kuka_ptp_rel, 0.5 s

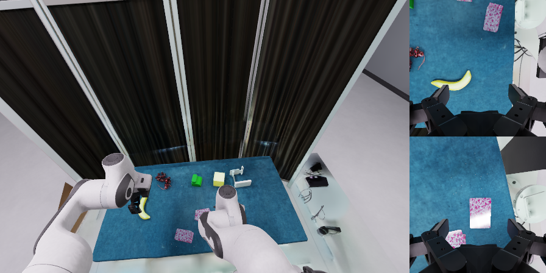R joints 2 -28 25 -173 22 144 66, 273 -142 134, -3 1 -100, -97 26 3, 85. L joints -1 -40 0 -153 0 112 45, 330 246 312, -1 -1 -100, -100 2 1, 85. Camera -46 -65 1108, 70 -1 -71, -4 -100 -4

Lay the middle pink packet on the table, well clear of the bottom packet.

R: PTP_REL {A1 -0.39, A2 -1.76, A3 -1.02, A4 -0.06, A5 -0.78, A6 -1.78, A7 -0.63}
R: GRIP(85.0)
